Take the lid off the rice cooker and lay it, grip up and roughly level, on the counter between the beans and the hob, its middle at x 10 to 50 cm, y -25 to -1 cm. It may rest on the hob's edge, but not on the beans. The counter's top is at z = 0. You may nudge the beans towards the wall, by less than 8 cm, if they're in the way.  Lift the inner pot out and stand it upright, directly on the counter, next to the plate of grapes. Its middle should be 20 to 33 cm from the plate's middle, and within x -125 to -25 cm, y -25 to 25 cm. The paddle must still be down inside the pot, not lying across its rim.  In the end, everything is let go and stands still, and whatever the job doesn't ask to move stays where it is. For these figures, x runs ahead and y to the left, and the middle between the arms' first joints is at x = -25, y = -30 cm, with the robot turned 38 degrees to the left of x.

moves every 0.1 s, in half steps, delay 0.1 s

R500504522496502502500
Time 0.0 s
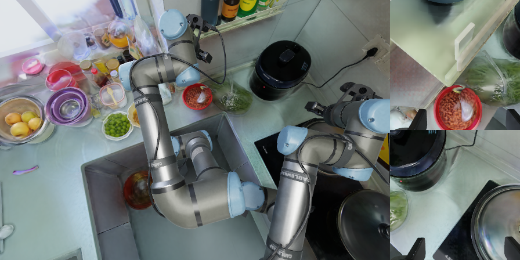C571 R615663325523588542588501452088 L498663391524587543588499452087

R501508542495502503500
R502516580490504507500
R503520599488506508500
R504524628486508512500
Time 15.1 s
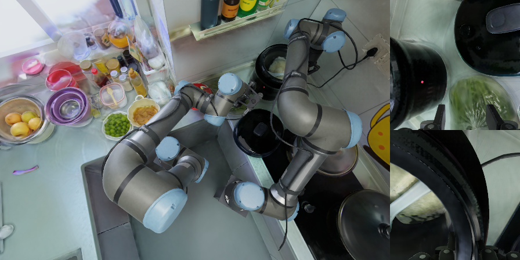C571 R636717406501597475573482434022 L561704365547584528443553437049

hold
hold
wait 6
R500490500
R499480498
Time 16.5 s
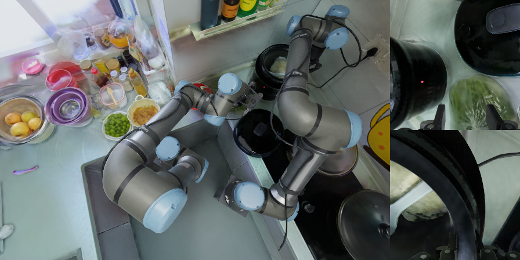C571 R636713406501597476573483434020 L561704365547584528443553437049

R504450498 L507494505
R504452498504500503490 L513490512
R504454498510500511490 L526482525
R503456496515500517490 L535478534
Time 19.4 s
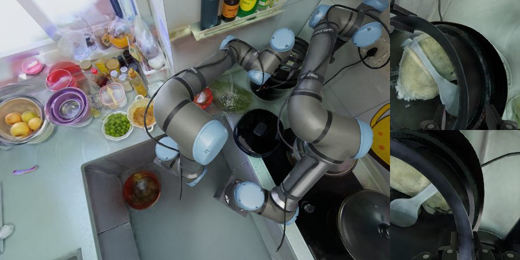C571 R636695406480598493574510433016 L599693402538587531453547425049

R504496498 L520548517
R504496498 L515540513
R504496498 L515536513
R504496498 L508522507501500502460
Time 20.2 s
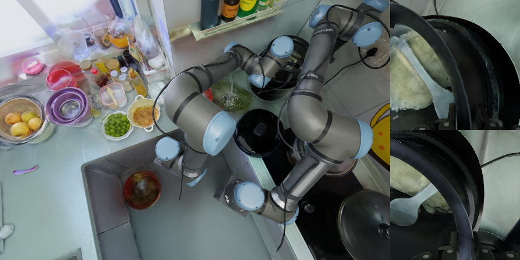C571 R636695406480598493574510433016 L603704405537587531453547425025

R501496497 L501498502500500500475
R501496497 L502498504500500500475
R501496497 L502498504
R501496497 L502498504
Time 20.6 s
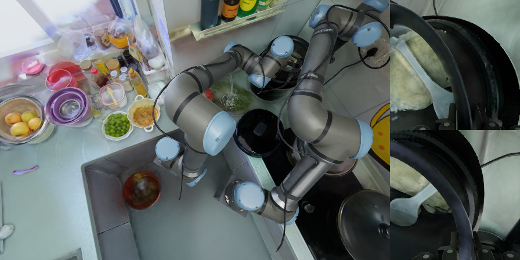C571 R636694406480598493574510433016 L603704405537588531453546425024

R501496497 L501496502
R501494497 L501496502
R501494497 L501496502
R501496497 L502496504
R501496497 L502496504
R501496497 L502496504
R501496497 L501496502
R501496497 L501496502
R501496497 L501496502
R501496497 L501496502
R499492494 L501496502
R497488490 L500496500
R496482487 L499494498
R493478486 L498494496
R492478484 L497494495
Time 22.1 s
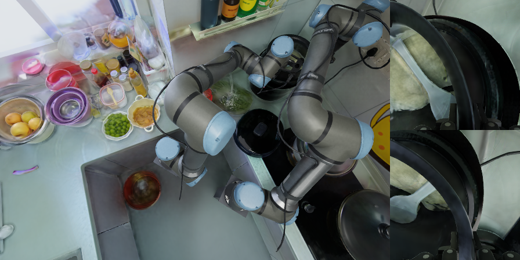C571 R636694406480598493574510433016 L603704405537588531453546425023

R492480484 L497494495502500499478
R495480485 L497494495501500497479
R496480487 L498494496501500497480
R497484490 L499494498499500498480
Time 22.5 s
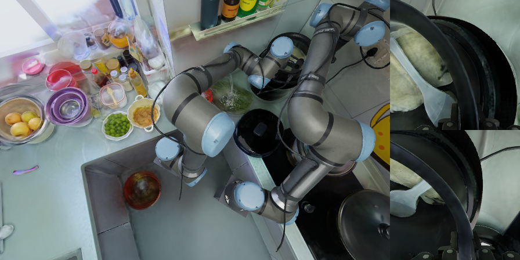C571 R635691404480598493574510433016 L603703404537587531453547425019

R498488492 L500496500500500500481
R500492496 L499496503
R500494496 L499496503
R501494497 L501496502
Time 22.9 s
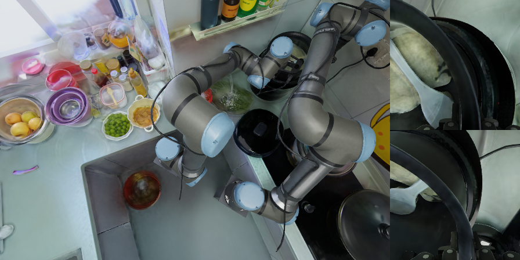C571 R634690403480598493574510433017 L602703404537588530453546425018

R501494497 L501496502
R501494497 L501496502
R501494497 L501496502
R501494497502500499527 L501496502
R501494497502500499527 L501496502
R501494497502500499527 L501496502
R502494499500500500519 L499496503
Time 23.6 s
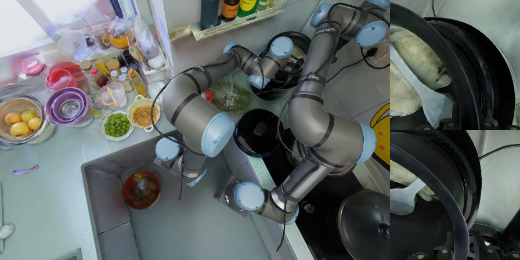C571 R634690403481598493574510433031 L603703404537588530453546425017

R500494500500500500506 L499496503
R500496500 L499496503
L499496503
L499496503
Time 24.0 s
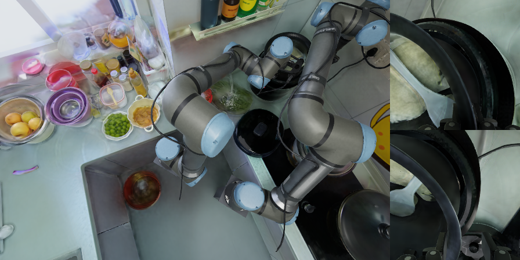C571 R634689402481598493574510433043 L603703403538588530453546425016

L499496503
L499496503
L499496503
L499496503
R506480499 L499496503
R514462497 L499496503
R531440482504500500500 L499496503
R541434466505502502500 L499496503
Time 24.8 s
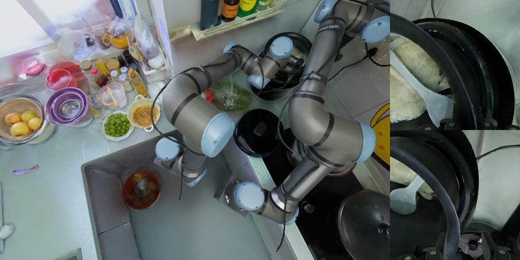C571 R635685402481598494574510434043 L603703403538588530453546425016

R555438430515506504500 L499496503
R563450406524508504500 L499496503
R568464381531510504500 L499486503
R569466378530508505500 L499474503
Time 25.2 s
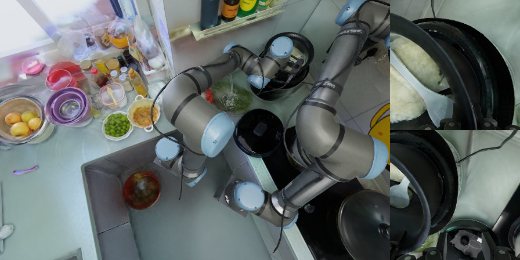C571 R646674389479598505571519433043 L603703403538588530453546425016

R564476374528508506500 L497454504
R562482373527508504500 L496442502
R554494368521508505500 L496434502
R549502366512506505500 L499436498503498501490
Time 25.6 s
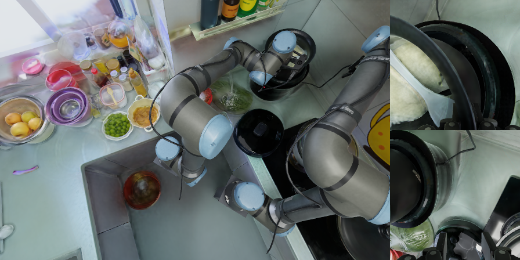C571 R658670366476594523567533434043 L602696404537588530453546425016

R542512365505504506500 L500436496506496504490
R538516367505504506500 L501438493508494507490
R533514383505502506500 L503446492508494507490
R529512401505502506500 L503456492505496506490
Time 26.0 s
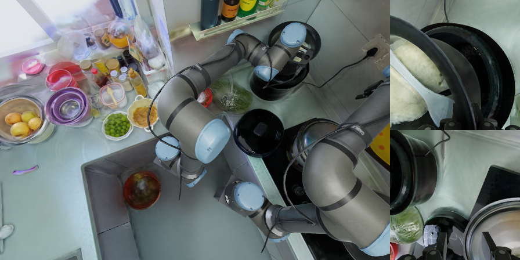C571 R666672341474592529564539433043 L602686403533588534453547425016

R519508430 L502474495
R514508448 L501484497
R505504475 L500492500
R503502487 L500494500
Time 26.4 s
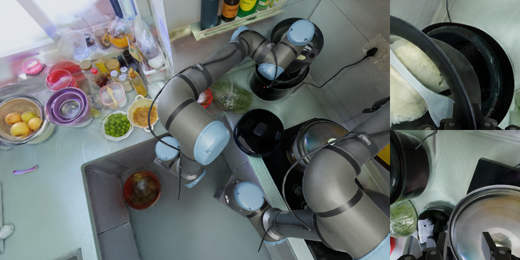C571 R669673329472591530563541434043 L602682402531588536453547425016

L500494500
L500494500
L501496502
hold
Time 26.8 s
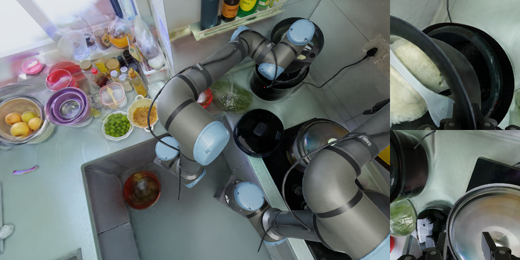C571 R669673328472591530562542434043 L602681402531588536453547425016

hold
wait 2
L489502492500498500490
L478502482500496500490
L455502464498490501490
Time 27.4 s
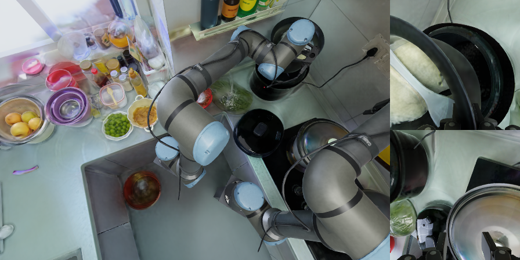C571 R669673328472591530562541434043 L601681401531588536454547425016

L444500454498488501490
L422504438496484502490
L411504428496484502490
L393506415495476503490
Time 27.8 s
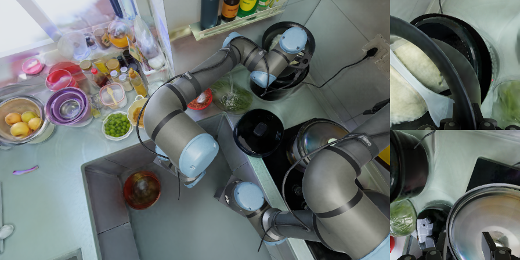C571 R669673328472591530562541434043 L590681393528588537460546421016

L384506411496470502490
L378510409496450502490
L380512412498436501490
L378514418500426500490
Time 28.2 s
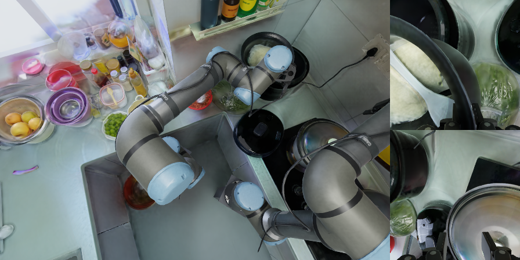C571 R669673328472591530562541434043 L569682377518590541479544412016

L376514421501426502490
L374514431501426502490
L377514441498426501490
L377514454500426500490
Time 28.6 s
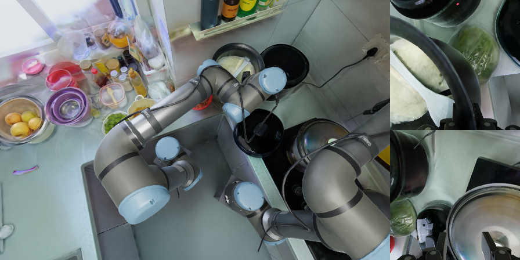C571 R669673328472591530562541434043 L546685363497590544522544413016

L377514461500426500490
L375514473501426502490
L373514479499426503490
L362512493499426503490
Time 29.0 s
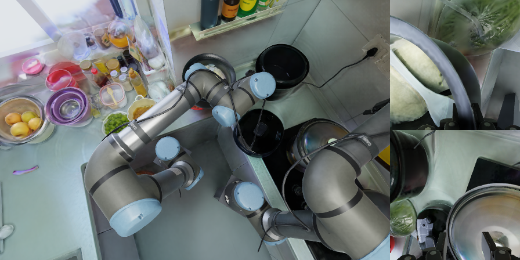C571 R669673328472591530562541434043 L524687356477590538560544433016

L352512500498428501490
L346512514500428500490
L349512520500430500490
L348512522499430503490
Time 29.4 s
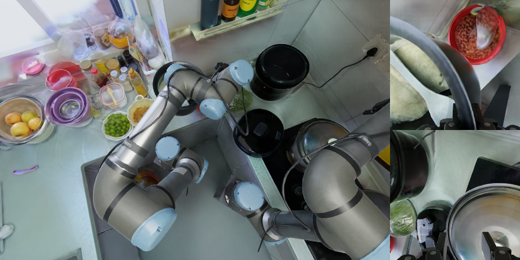C571 R669673328472591530562541434043 L498688357463590524584543466016

L346510519498430501490
L345510513498436501490
L347510507500442500490
L348508500498448501490
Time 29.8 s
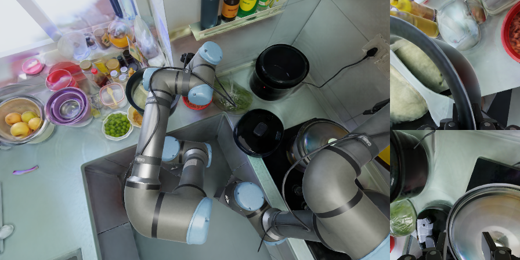C571 R669673328472591530562541434043 L470690361456590506590543505016

L348508496499450498490
L349506488499452498490
L351508483499454498490
L353508471499460498490
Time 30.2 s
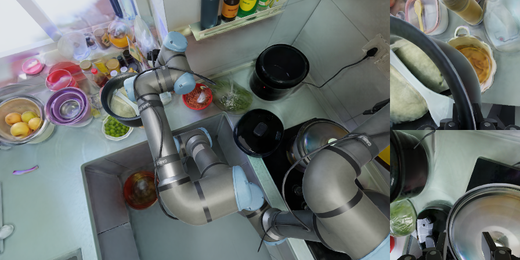C571 R669673328472591530562541434043 L442690361457590493584543533016

L355510461498466496490
L359508446498482496490
L363508437498494496490
L368508425
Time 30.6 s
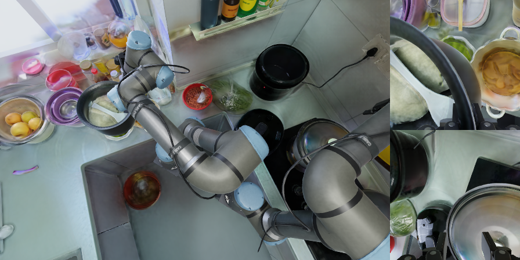C571 R669673328472591530562541434043 L415691353461591485577541548016

L373508420501502497490
L374508418501504497490
L374510418
L372512419501504497490
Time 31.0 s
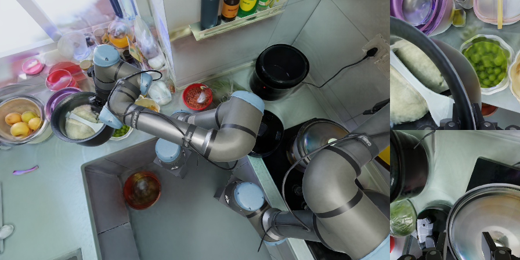C571 R669673328472591530562541434043 L391692339461591486579540547016

L374512418
L374510418501504497490
L374510418499504498490
L381510423499506498490
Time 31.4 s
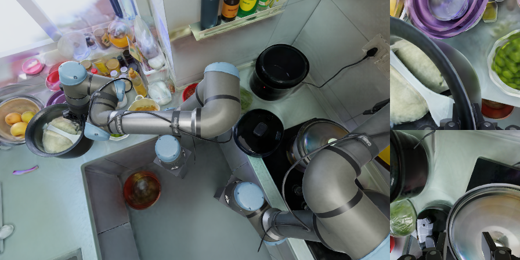C571 R669673328472591530562541434043 L367694324462592488580539545016

L389510430
L409508443501504497490
L421508450
L446506464
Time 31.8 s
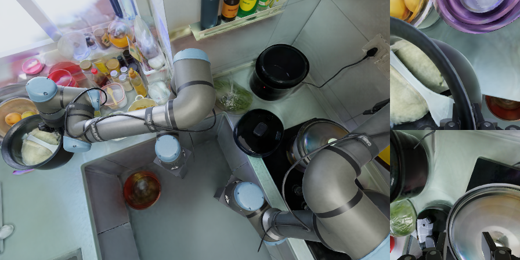C571 R669673328472591530562541434043 L348695312463592489582538543016

L460504473
L480502487
L490502494
hold
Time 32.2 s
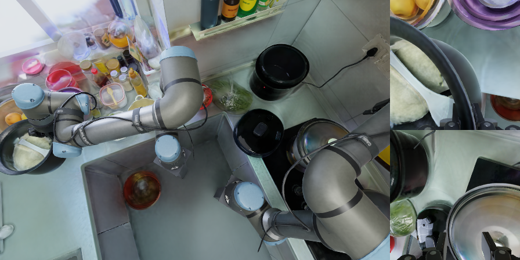C571 R669673328472591530562541434043 L341696308463592489582538542016

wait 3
L507520501
L516536501
L525562501
L527572500501502502490
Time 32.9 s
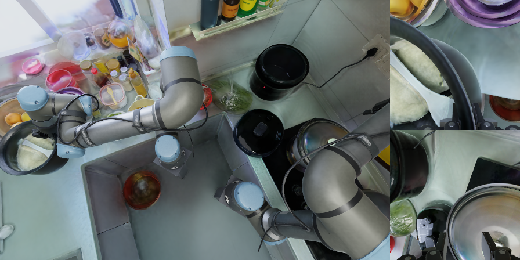C571 R669673328472591530562541434043 L343700308463592489582538543016

L525586501
L519586502
L510590502
L504592500
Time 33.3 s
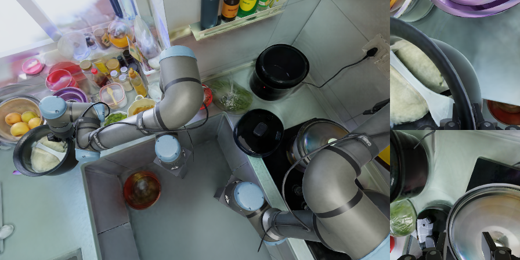C571 R669673328472591530562541434043 L347713308462592490582538542016

L502588499
L502584499
L500566500
L501550502
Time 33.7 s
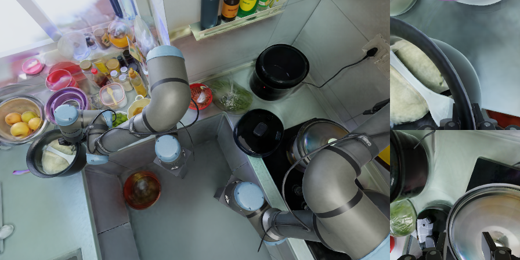C571 R669673328472591530562541434043 L347731308462592490582538542016

L500524500
L503512501
hold
hold
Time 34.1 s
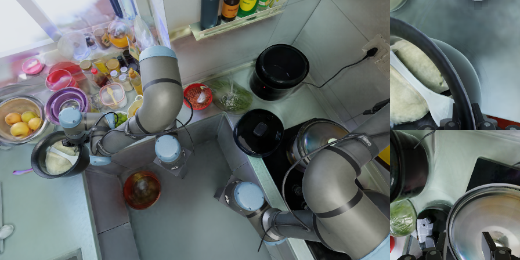C571 R669673328472591530562541434043 L347736308462592490582538542016

L501502502
L500504500
L500506500
L500506500
L500504500
L500504500
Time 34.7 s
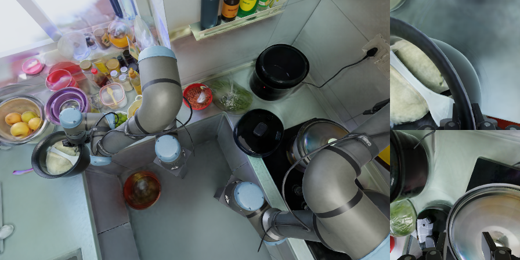C571 R669673328472591530562541434043 L347736308462592490582538542016

L500506500
L501506502
L500504500
L500504500
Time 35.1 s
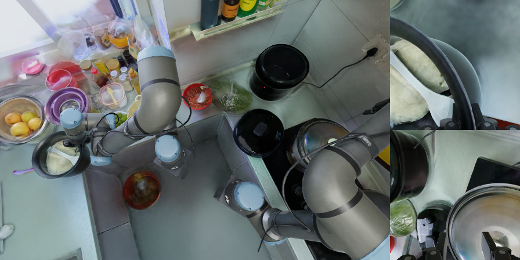C571 R669673328472591530562541434043 L347737308462592490582538542016

L500506500
L502506499
L500500500
hold
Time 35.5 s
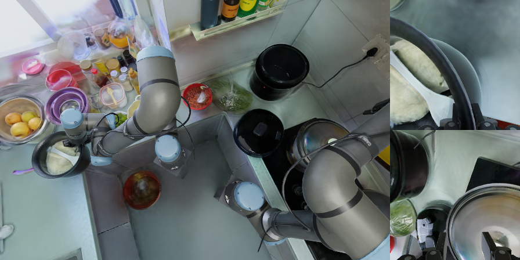C571 R669673328472591530562541434043 L347737308462592490582539542016

hold
hold
hold
L500500500500500500528
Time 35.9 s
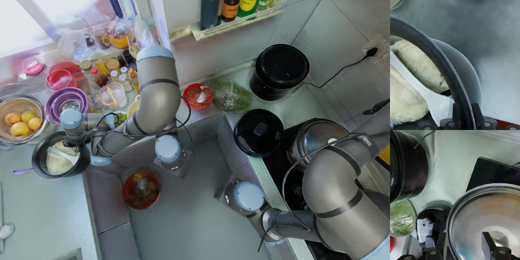C571 R669673328472591530562541434043 L347737308462592490582538542016

L500500500500500500528
L500500500500500500528
L500502500500500500519
L500502500500500500506
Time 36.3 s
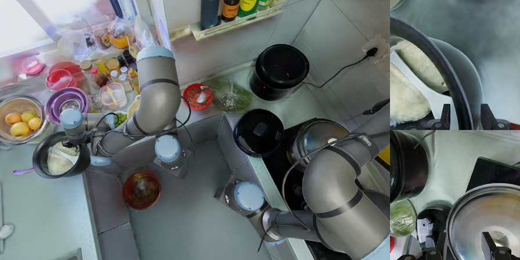C571 R669673328472591530562541434043 L347737308462592490582538542041

hold
hold
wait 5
L507484501
L513468504
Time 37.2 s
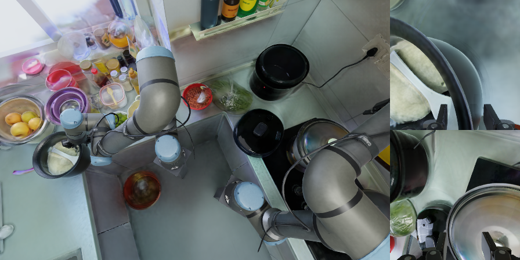C571 R669673328472591530562541434043 L347737308462592490582539542044

L521446505
L521436507
L526428507
L527428509
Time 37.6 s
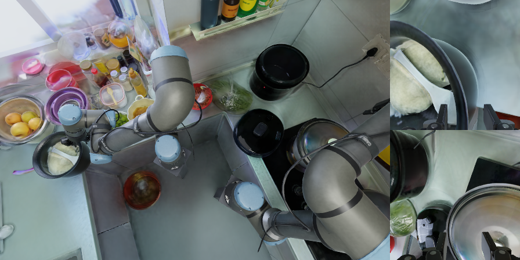C571 R669673328472591530562541434043 L351729309463592490582538542044

L532422511
L536416513
L539412516499500503507
L540414518499500503507
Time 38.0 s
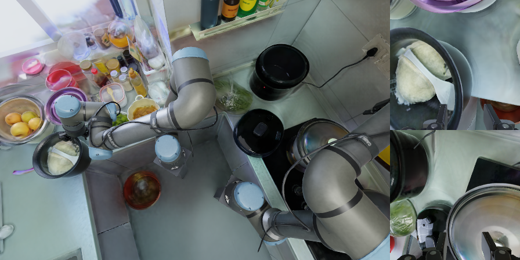C571 R669673328472591530562541434043 L357715311463592490582538542044

L532432515501500502508
L523450511
L512476505
L504486503
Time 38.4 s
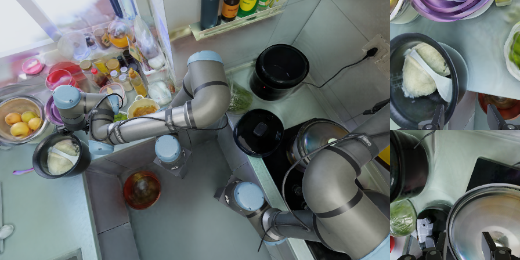C571 R669673328472591530562541434043 L363704313462592490582538542052

L500496500
hold
hold
hold
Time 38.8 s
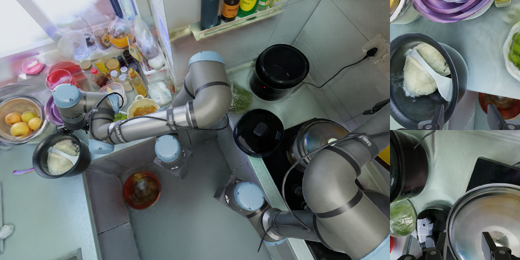C571 R669673328472591530562541434043 L363703314462592490582539542052

hold
hold
hold
hold
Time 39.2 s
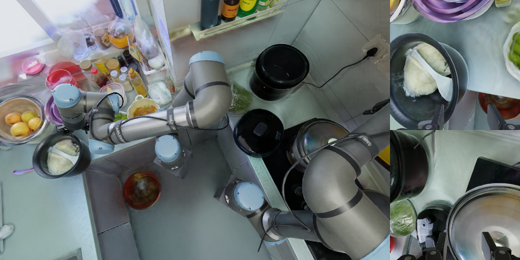C571 R669673328472591530562541434043 L363703313462592490582539542052

hold
hold
hold
hold
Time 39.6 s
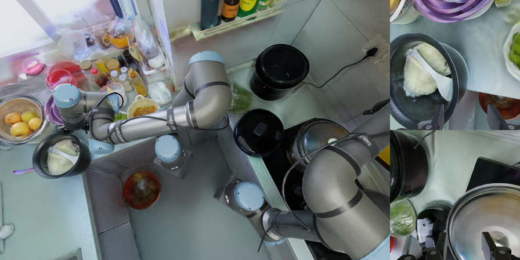C571 R669673328472591530562541434043 L363703313462592490582539542052

hold
hold
hold
hold
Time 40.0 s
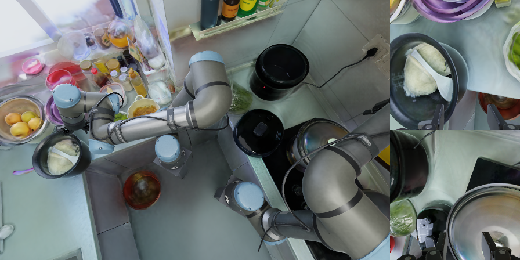C571 R669673328472591530562541434043 L363703313462592490582539542052

done
